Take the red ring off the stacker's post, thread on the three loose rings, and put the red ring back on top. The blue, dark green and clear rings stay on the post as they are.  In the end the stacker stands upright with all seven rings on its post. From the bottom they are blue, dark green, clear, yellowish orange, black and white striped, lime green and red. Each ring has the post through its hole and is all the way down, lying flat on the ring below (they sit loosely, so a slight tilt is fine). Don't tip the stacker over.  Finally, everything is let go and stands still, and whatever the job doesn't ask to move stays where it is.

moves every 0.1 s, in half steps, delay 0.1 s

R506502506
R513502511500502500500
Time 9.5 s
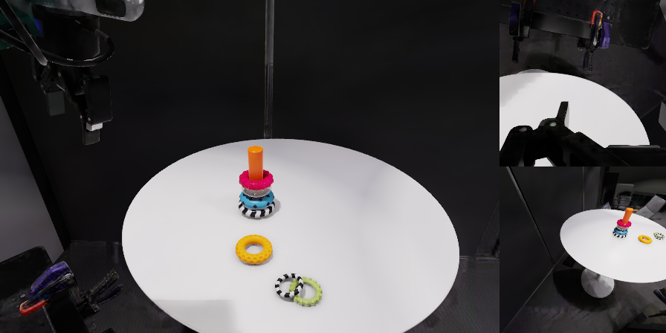C529 R432545359473596509424473558088e356464280

R536514531496514505500
R557524549493526508500
R586540576488544515500
R611554595485556520500
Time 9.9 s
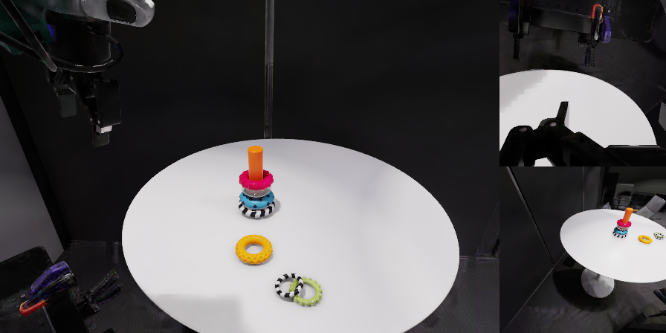C529 R436547362473596510428473563088e360462284

R631564611481564523500
R643572619479568524500
R651576622476570526500
R653576622476572526500
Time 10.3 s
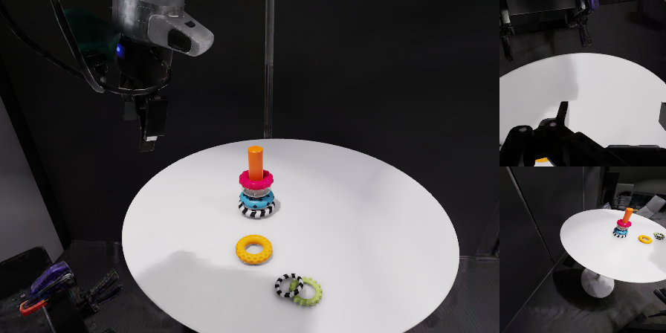C529 R454557378467594513457473586088e381455305

R654576625478572526500
R654574625479572524500
R654574623479572524500
R654572623479574524500
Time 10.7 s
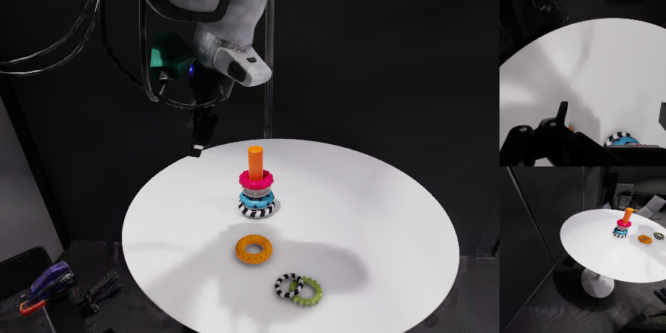C529 R471567393462591516488478597088e401457325

R651570620479572524500
R646568616478570526500
R632562607481564525500
R622556599483558524500
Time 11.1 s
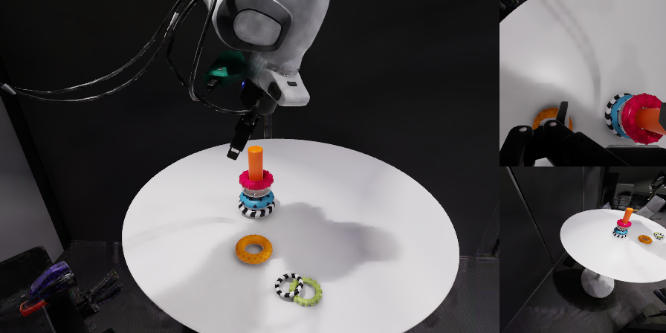C529 R491578410461589522525487596088e419470342

R601544581487548521500
R585534567490540518500
R563520549491530514500
R546510537494522513500
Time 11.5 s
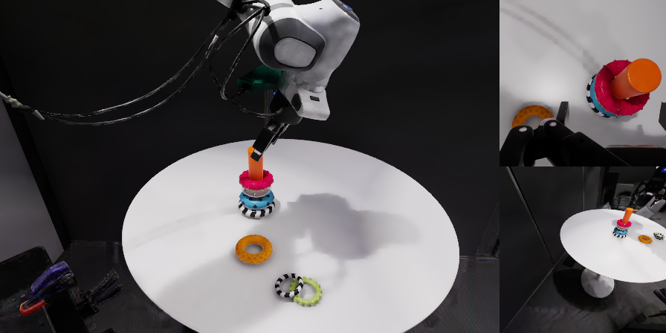C529 R505586421460588526547496588088e431484351

R530500525497514509500
R518494515499510508500
R510492508499506508500
R503490503500504506500
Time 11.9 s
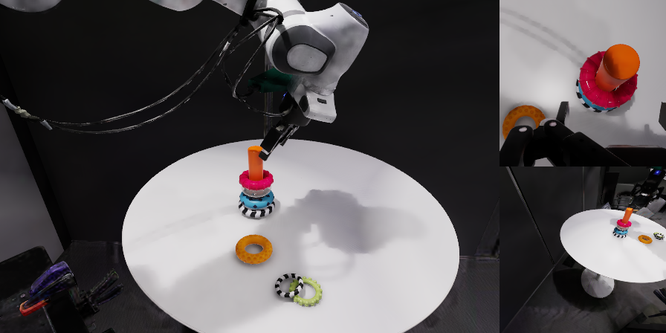C529 R509588425460588526553499585088e435490354

R501492503500504506500
R499492502500504506500
R501494503500504506500
hold
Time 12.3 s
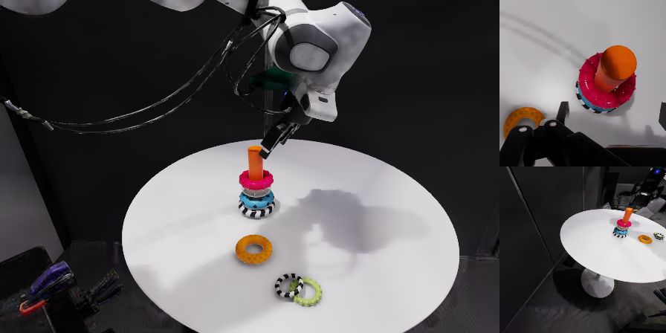C529 R509587425459587527554500584088e436491354

hold
hold
hold
hold
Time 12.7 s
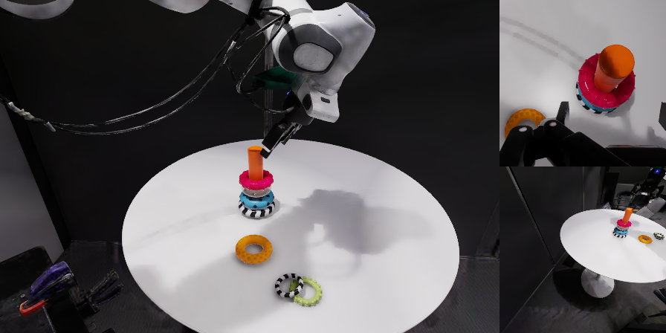C529 R510587425457586527554501584088e437492354

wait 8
R499510497
R498518499501502498500
R497546501501506498500
R499572502501508498500
R501590504501510498500
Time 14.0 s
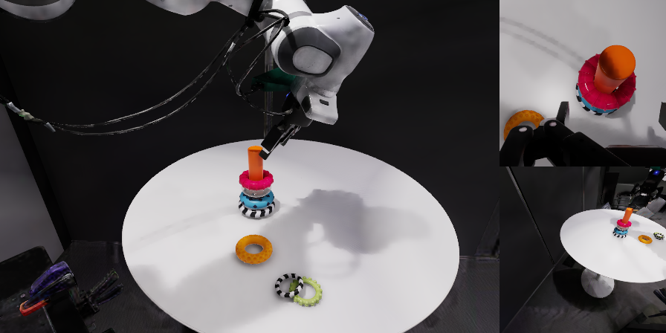C529 R509589426457586527555501583088e437492354

R501600504501510498500
R502594505501510498500
R502586505501508496500
R504574506501508496500
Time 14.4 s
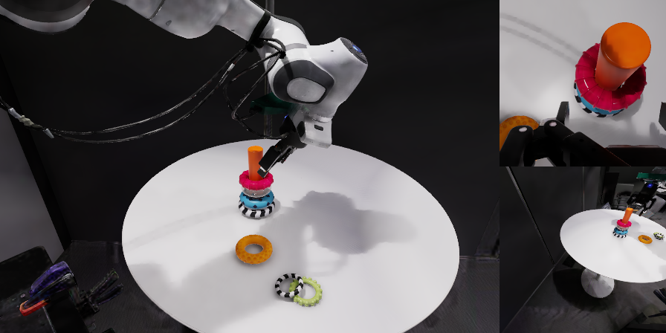C529 R509602426458586529559502580088e438496356

R504564506502506494500
R500554506502506494500
R496546507502504494500
R490538511
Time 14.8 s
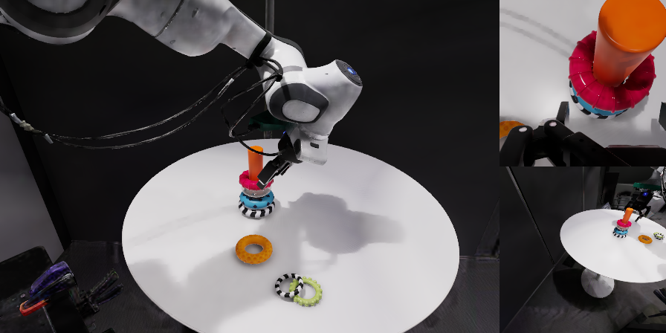C529 R508611427459586531563502578088e439500357

R484532516
R482524517
R482520515
R486514510
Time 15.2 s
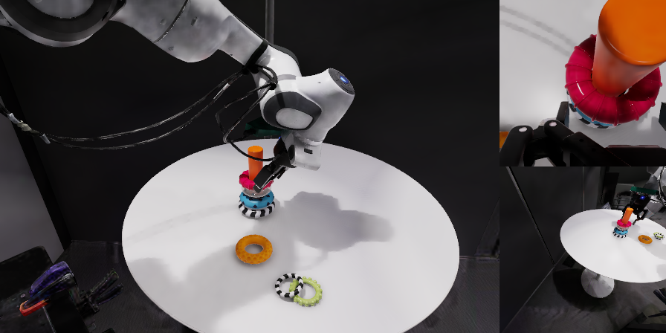C529 R506614430459586532563501578088e439500358

R492512506
R496508499
R499506497
R501506496
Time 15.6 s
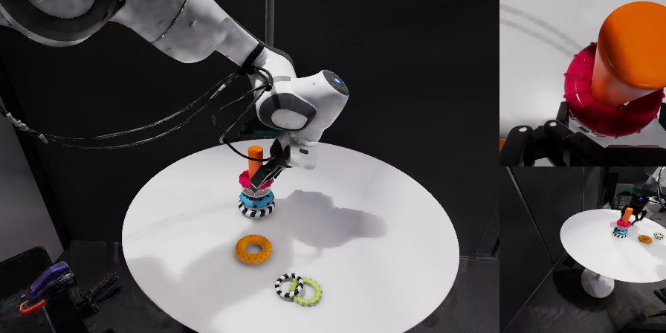C529 R504615431459586532563501578088e438501359

R501506496
R501506496
R499504496
R497500497
R497496497
